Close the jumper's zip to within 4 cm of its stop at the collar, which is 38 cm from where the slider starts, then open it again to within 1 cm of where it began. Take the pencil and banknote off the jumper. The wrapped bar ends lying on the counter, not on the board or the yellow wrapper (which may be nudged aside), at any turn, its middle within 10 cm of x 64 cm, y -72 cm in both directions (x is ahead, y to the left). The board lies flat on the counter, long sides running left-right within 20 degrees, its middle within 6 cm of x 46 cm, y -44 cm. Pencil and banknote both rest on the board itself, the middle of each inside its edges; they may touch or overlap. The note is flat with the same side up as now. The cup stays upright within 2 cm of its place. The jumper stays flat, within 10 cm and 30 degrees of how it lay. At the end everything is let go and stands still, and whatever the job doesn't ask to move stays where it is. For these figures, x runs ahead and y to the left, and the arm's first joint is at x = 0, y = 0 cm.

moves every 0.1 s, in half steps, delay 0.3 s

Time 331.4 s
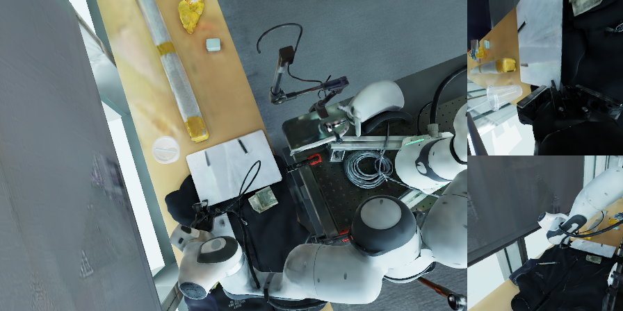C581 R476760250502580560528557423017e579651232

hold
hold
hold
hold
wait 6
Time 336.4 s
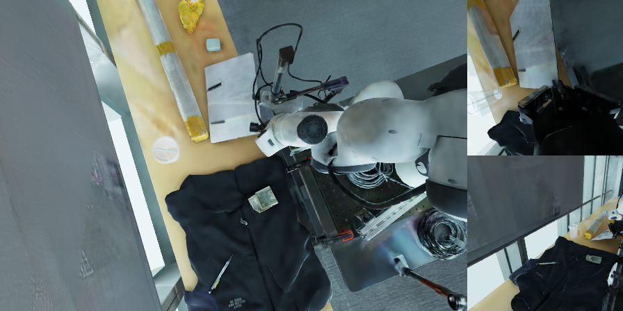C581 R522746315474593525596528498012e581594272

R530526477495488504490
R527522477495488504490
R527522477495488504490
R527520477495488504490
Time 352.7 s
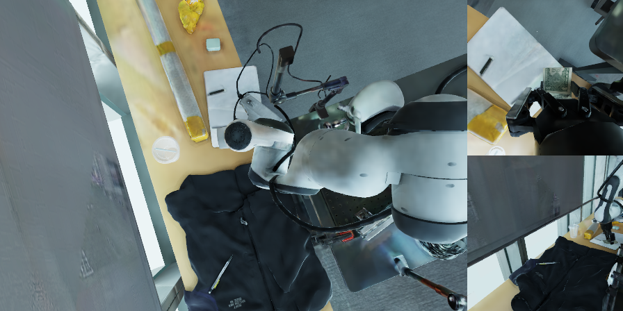C581 R517758315518595525580501440068e574607264

R469524503494494501490
R470526502494496501490
R472526503494496501490
R472526503494496501490
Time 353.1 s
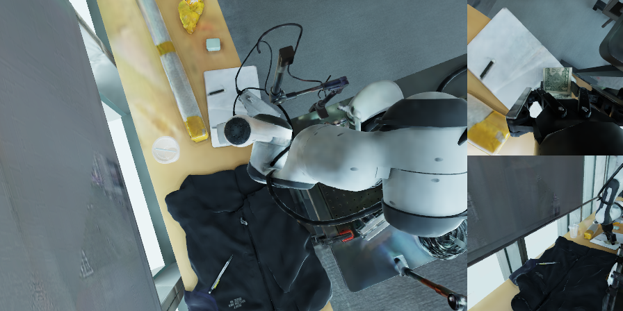C581 R517761318518595526580501441068e572610266

R472526503494496501490
R472522498494496501490
R472518496494496501490
R471514493494496501490
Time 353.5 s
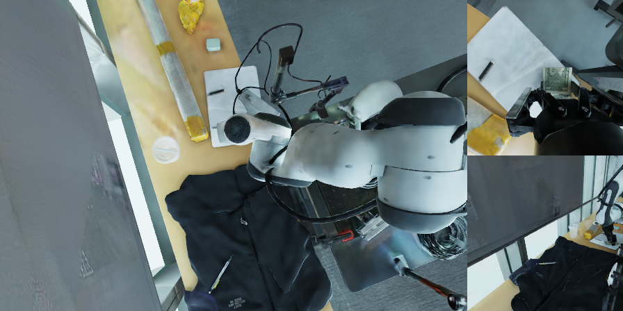C581 R517763319518595526581501441068e571612267

R471510490494496501490
R471510490494496501490
R473510490494496501490
R478510493494498501490
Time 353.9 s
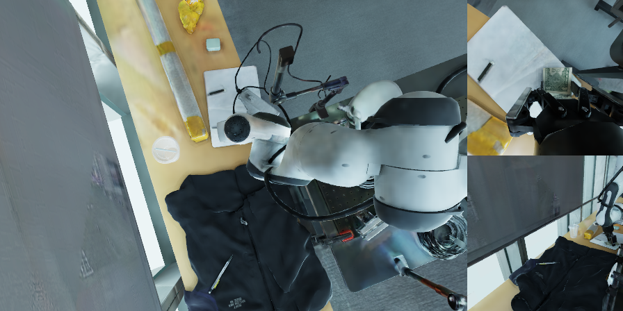C581 R517764320518595526581501441068e571613267

R488508497
R494504498
hold
R502498497
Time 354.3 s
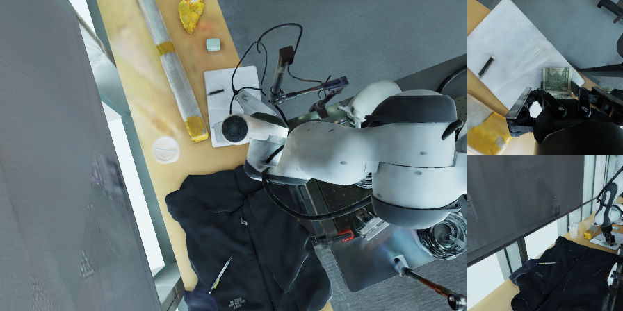C581 R514765319517595525581501442068e570614268

R505498496
R505498496
R505498496
R504496498
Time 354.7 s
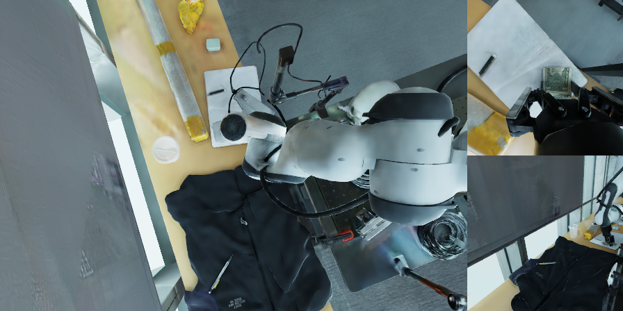C581 R512766319516596524582501442068e570614269

R504496498
R503496499
R501496498
hold
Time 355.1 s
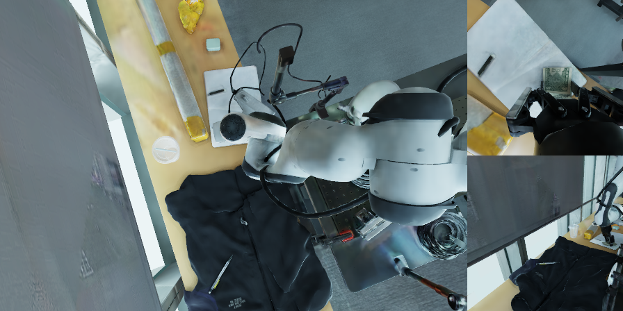C581 R513766319517596524581500442068e570614269

R501496498500500500521
R501496498500500500521
R501496498500500500521
R500496500500500500514
R502496501500500500505
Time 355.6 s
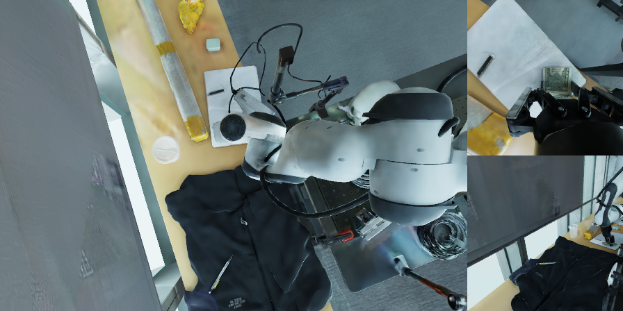C581 R513766319517596524581500442075e570614269

hold
hold
hold
hold
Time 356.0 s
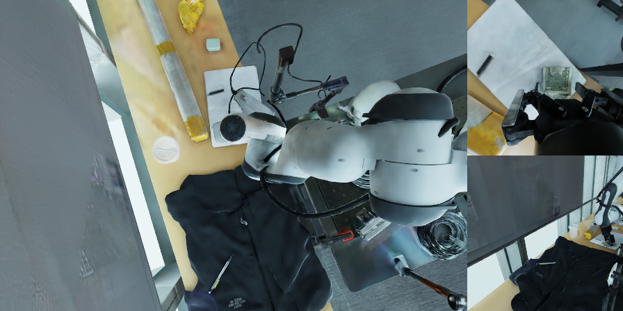C581 R513765319517596524581500442089e570614269

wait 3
R500470474
R497440450
R493432423
R491436408
R494448405499502502500
R494468407
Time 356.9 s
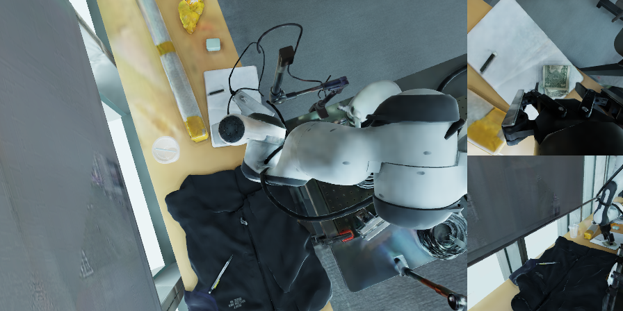C581 R511760314517596524582499443089e572611266

R494482412
R490490414501504503500
R492496437
R488496435
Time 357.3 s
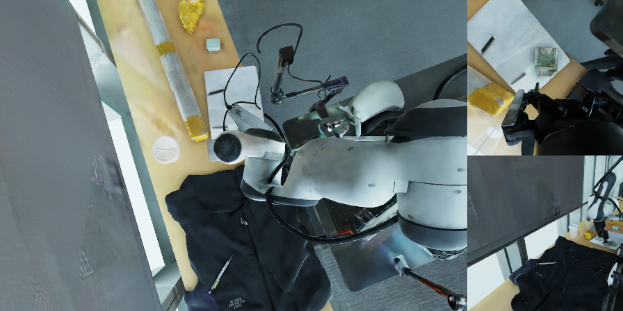C581 R509754300517596522583498445089e576606261

R484496427
R478494414501504503500
R479496426
R477496422
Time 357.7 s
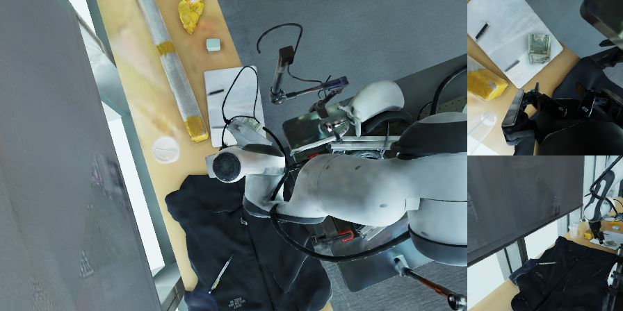C581 R509753290516596522584499445089e578605256

R476498420498504503500
R473498410498506503500
R475500429498506503500
R475498426
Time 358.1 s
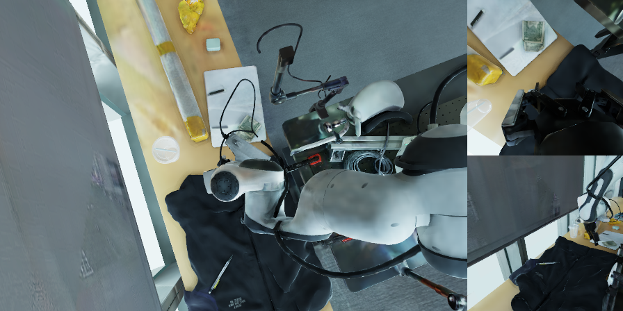C581 R507751278515596522584499446089e580604252

R474500420
R471500409501504503500
R475504426
R473506425
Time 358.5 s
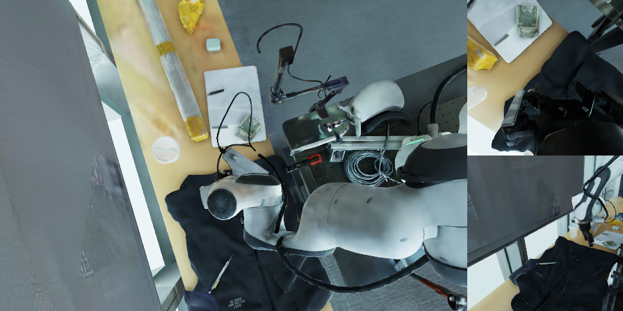C581 R505750265515597521584499446089e582604248

R473508422501504503500
R468510414
R470514430
R469516427
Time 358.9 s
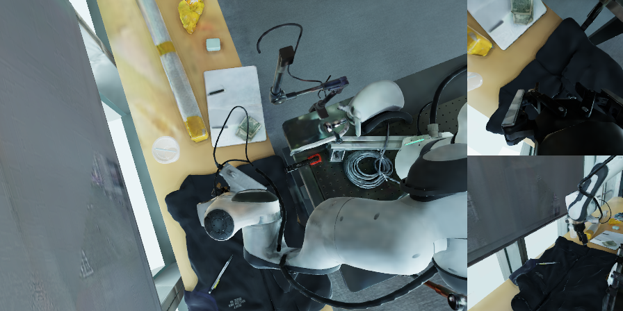C581 R503747253514597520585498447089e583605245

R467518423502504504500
R465518412
R468520429
R469520424
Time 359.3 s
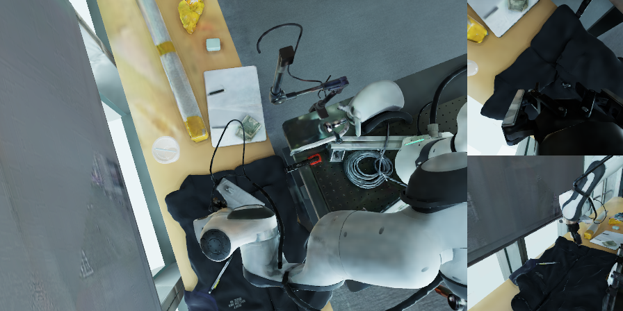C581 R501746243514597519585498448089e584606243

R467520420501504503500
R463518411
R468518429501506503500
R469520424502506504500
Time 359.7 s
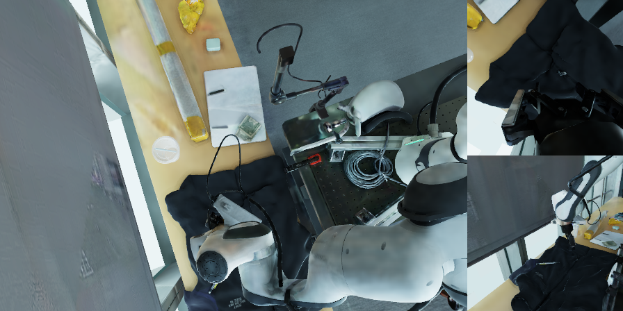C581 R499745230513597518586498449089e584609239

R468520419502506504500
R465520407
R469522424
R467522423502504504500
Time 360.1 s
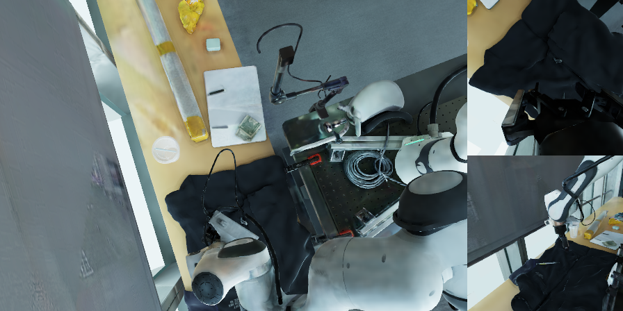C581 R497743219512598517586498449089e584612237

R467522420
R465522412
R468522426502504504500
R469524431502504504500
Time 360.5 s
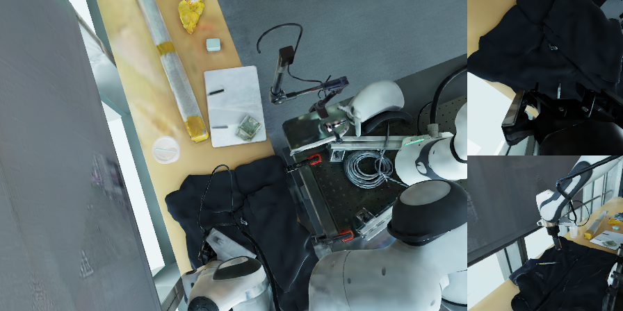C581 R494742208512598517586498450089e584617234

R469526441502506504500
R472526448502506504500
R473526453502506504500
R476526460501506503500
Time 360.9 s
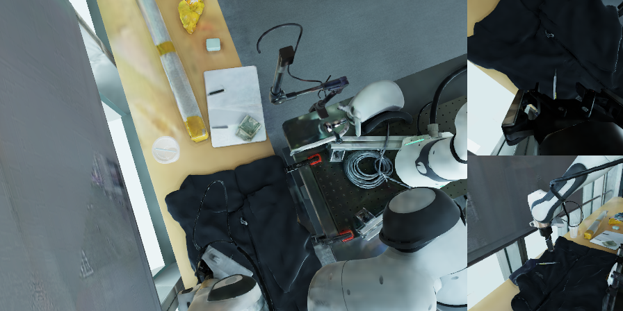C581 R492741197512598517587498450089e583623232

R477526466501506503500
R479526470501506503500
R482526473501508503500
R482526473501508503500
